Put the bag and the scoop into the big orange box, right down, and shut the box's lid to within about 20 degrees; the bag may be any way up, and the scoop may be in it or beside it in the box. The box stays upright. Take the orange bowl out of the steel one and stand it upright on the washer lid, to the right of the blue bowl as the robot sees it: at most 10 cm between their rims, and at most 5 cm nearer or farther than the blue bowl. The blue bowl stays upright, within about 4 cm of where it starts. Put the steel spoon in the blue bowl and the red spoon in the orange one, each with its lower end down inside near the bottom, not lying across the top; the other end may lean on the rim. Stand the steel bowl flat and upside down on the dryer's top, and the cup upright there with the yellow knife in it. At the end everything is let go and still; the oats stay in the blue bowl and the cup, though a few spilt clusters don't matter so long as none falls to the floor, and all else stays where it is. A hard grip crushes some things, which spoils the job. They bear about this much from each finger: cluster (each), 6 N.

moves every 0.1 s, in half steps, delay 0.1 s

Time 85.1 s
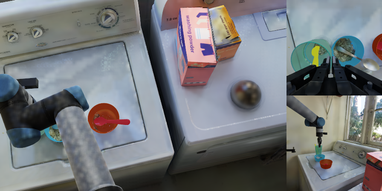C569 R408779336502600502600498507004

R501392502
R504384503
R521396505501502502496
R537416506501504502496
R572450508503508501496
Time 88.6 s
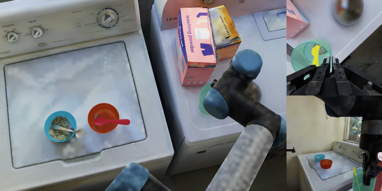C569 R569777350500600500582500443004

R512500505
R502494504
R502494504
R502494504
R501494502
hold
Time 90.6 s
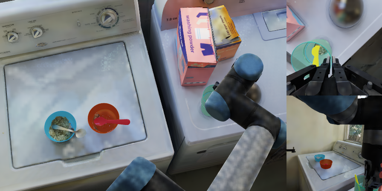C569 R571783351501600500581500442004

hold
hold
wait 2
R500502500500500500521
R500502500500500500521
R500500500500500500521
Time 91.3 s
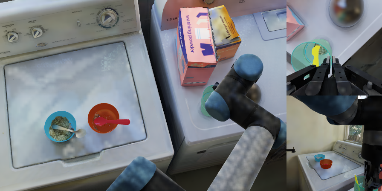C569 R571784351500600500581500442017

R500500500500500500509
hold
hold
hold
hold
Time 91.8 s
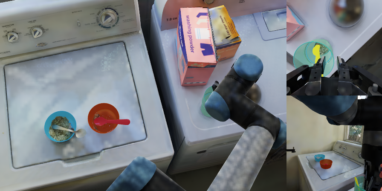C569 R571784350500600500581500442026

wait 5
R500486500
R500472500
R499450498
R499436498
R492424488
R486420480
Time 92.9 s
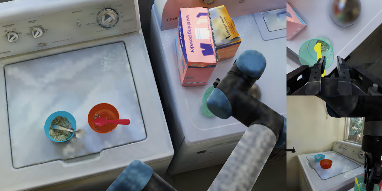C569 R571776350500600499581500442026

R477420469
R475420463
R477438469
R484454477
R492478488
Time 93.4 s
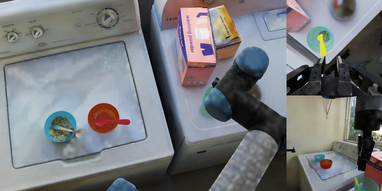C569 R566761343500600500581500442026

R495486494
R497494499
R497494499
R500494500
R500494500
R500496500
hold
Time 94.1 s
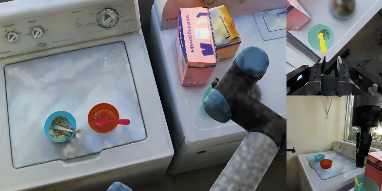C569 R566759342500600500581500442026

hold
hold
hold
hold
hold
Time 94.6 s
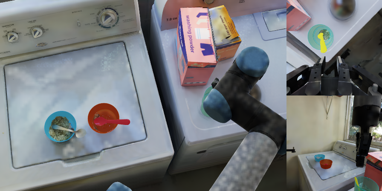C569 R566759342500600500581500442026

hold
hold
hold
hold
hold
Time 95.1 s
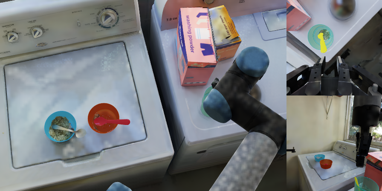C569 R566759342500600500581500442026

hold
hold
hold
hold
hold
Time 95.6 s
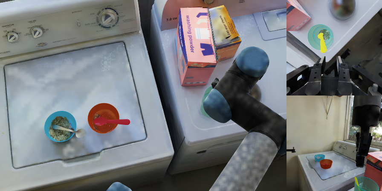C569 R566759342500600500581500442026

done
